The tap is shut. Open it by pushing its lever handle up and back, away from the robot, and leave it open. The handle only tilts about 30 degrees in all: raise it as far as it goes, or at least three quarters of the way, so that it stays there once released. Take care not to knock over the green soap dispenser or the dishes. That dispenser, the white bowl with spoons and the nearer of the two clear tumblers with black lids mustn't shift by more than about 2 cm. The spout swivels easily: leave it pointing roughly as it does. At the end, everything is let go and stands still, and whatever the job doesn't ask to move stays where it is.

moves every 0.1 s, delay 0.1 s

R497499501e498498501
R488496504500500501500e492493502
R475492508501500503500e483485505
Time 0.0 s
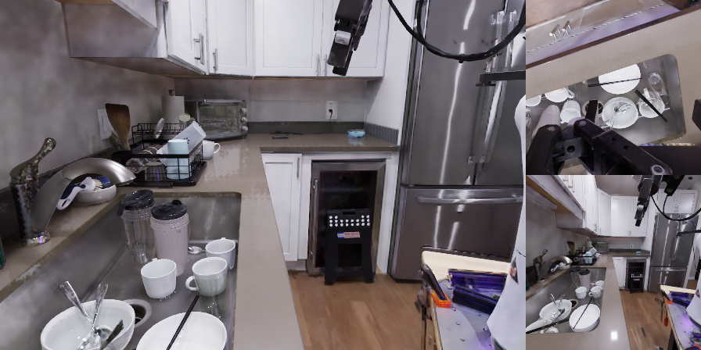C514 R526495363476597502472495404088e658445332

R457488513502500505500e470475509
R439484519502499506500e455466513
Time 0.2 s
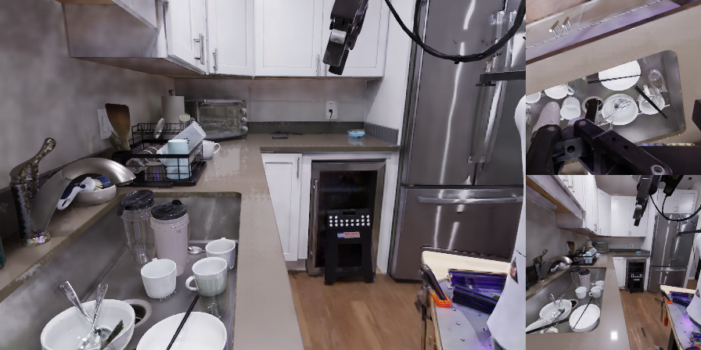C514 R523494364473596502472494404088e657444333

R423483525502499507500e439458517
R408485532503499507500e425454522
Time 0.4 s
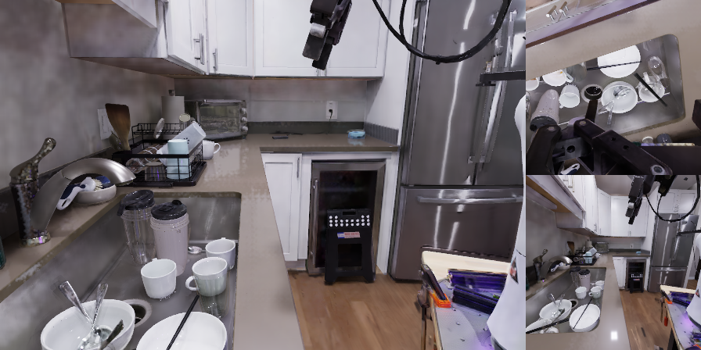C514 R516492366469595503472494404088e653440334

R396489538503499508500e412455526
R387494544504499509500e401459529
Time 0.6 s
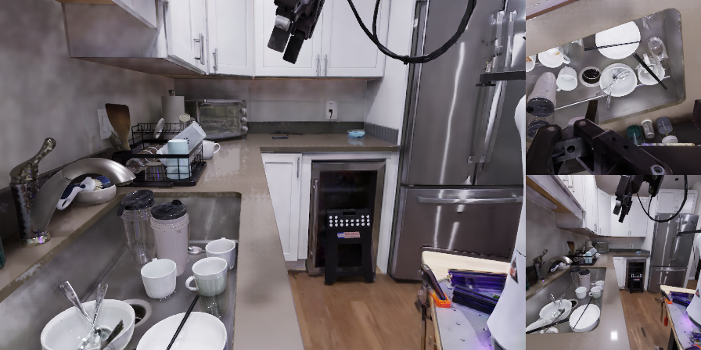C514 R504489369464593504473494404088e644435336

R380501549505499509500e393466532
R377509552506499510500e387476535
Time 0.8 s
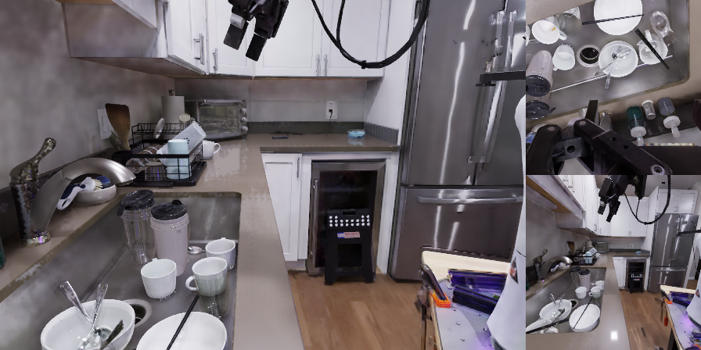C514 R488488374458591506473494404088e632429340

R375518553506499510500e384487537
R409515540504499507500e413494528
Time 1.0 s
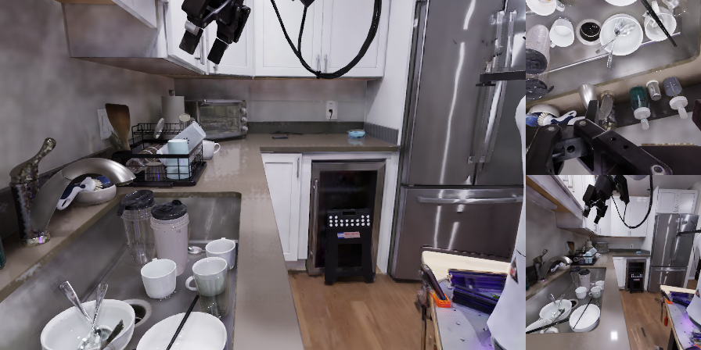C514 R472489380452588508473494404088e618425344

R411521540505500507500e414503528
R410524541505500509500e415511528
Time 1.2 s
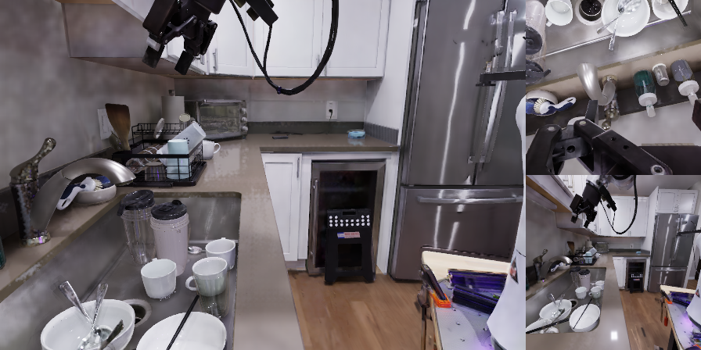C514 R458494386449586509473495404088e604424349

R405530544506500511500e411519531
R404540546507500511500e408528532
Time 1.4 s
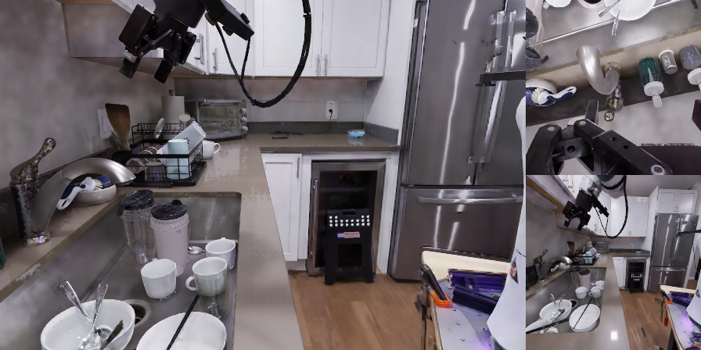C514 R447497391445583511473495404088e594425352

R409547545507499510500e410535532
R419548541507499510500e418539530
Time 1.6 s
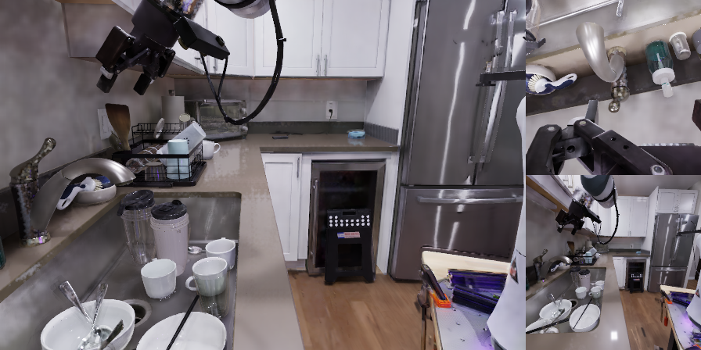C514 R434503397441579514473496404088e582429356

R430544536506499509500e430540526
R443536531505500508500e443537522
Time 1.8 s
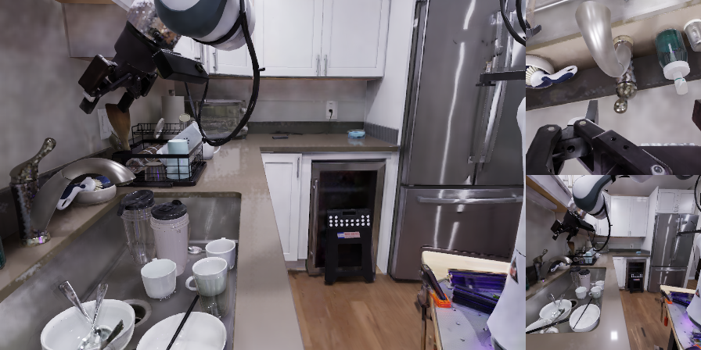C514 R424512402437576516473497404088e571433360

R455526525505499507500e457531517
R468514519504499505500e471523512
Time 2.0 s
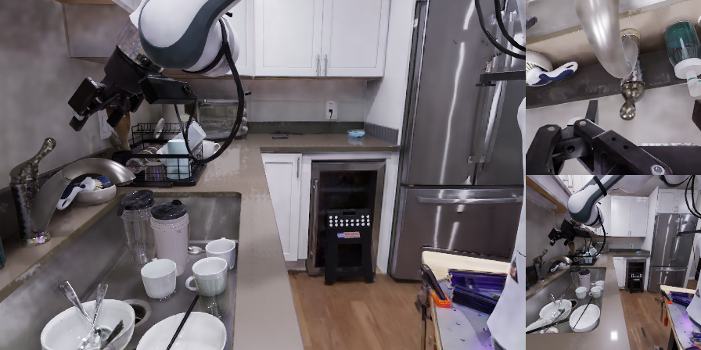C514 R417519406435574517472498404088e563438363

R479504513504499503500e483514507
R486496508503499502500
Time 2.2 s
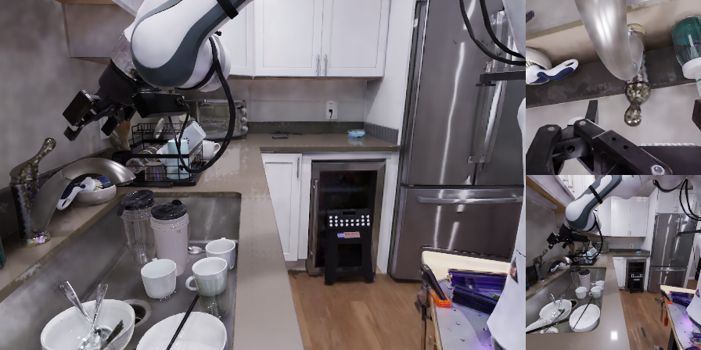C514 R413522408433573518473498404088e559442365

R491493506502499502500
R494493505
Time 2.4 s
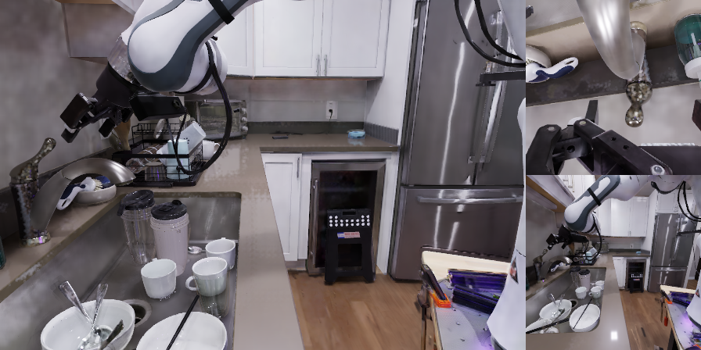C514 R412522408433572518473499404088e557443365

R495495505
R495496504
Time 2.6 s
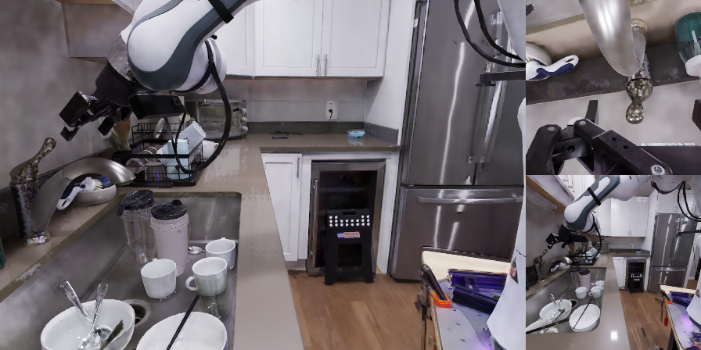C514 R411522409433572518473499404088e557443365

R495497503
R496499502
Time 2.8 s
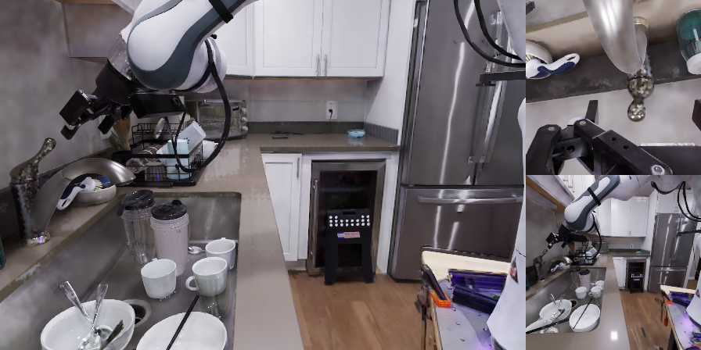C514 R411521409432571519473499404088e557443365

R497500501
hold
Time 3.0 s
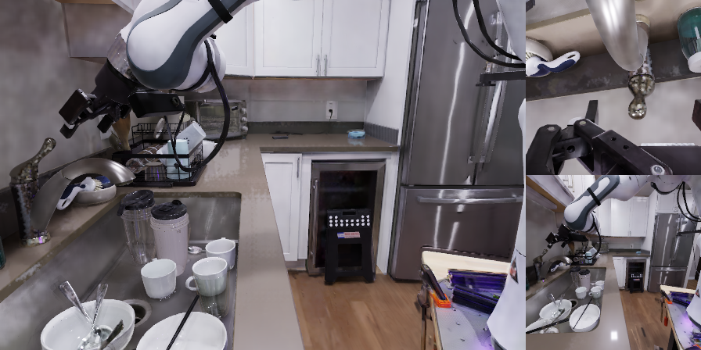C514 R410521410432571519473500404088e557443366

hold
hold
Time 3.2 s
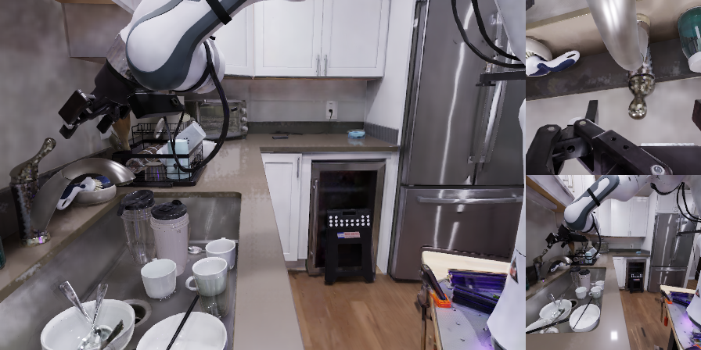C514 R410521410432571519473500404088e557443366

hold
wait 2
R498504501500500500460
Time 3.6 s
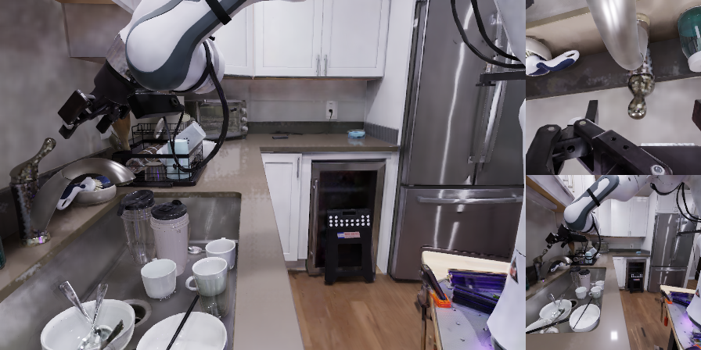C514 R410521410432571519473500404088e557443366

R495507502500500500460
R491512504500500500460
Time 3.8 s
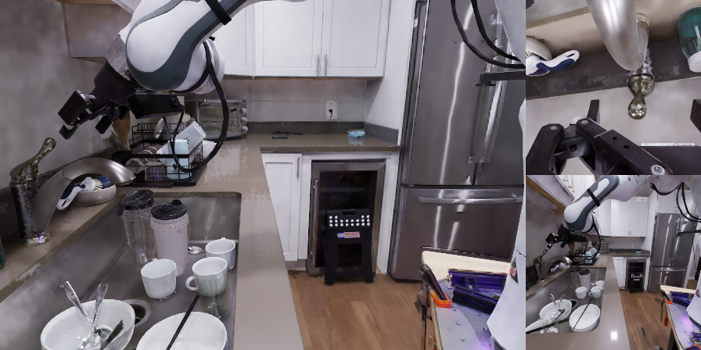C514 R410521410432571518474500404080e557444366

R487516505500500500460
R483517506500500500460
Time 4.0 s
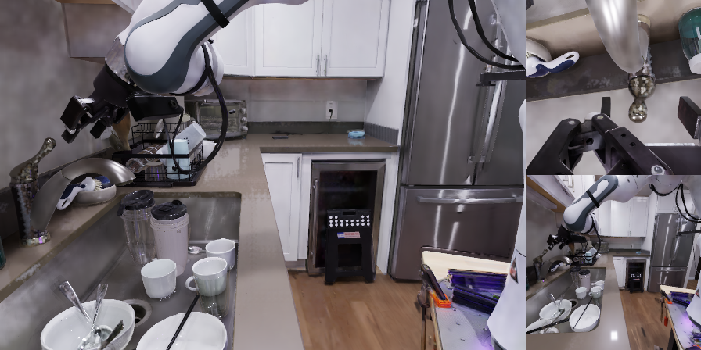C514 R409523410432571518474500404061e556445367

R481517506500500500460
R479514505501500500460
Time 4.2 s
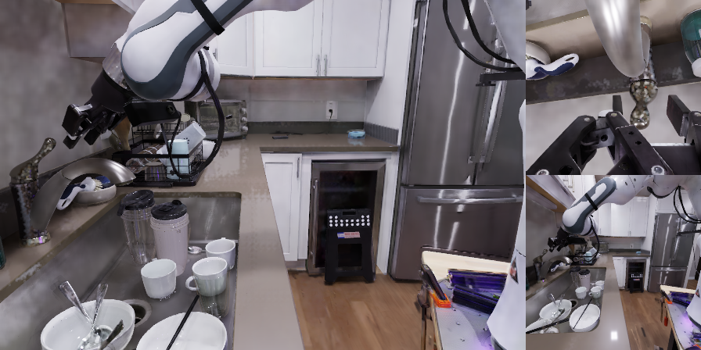C514 R407525411432571518474500404042e554446367

R479512505501500501462
R479509503500500501472
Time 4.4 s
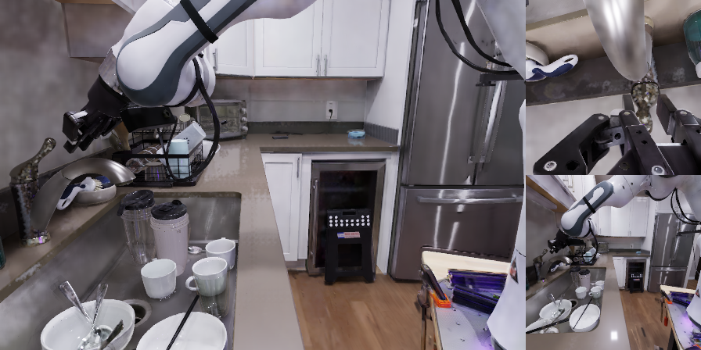C514 R405528412432571518474500404024e551449368

R479507502500501500481
R479504501500501500490
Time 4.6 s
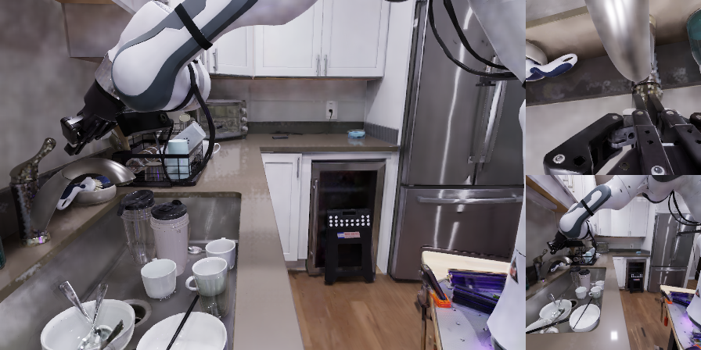C514 R402529413432571518474500403005e549451369

R479502500
R479500500
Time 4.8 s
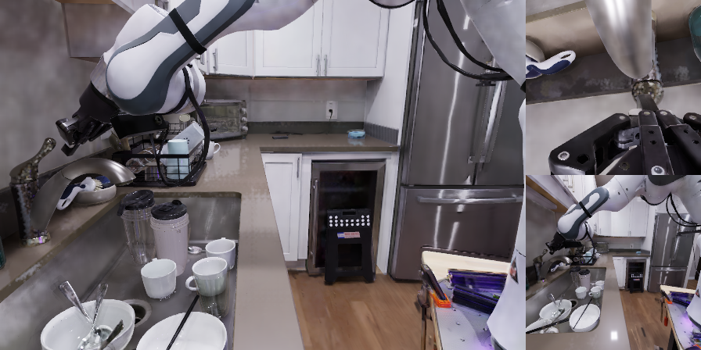C514 R399530413431570518474500403000e547453369

R479499501
R479496501
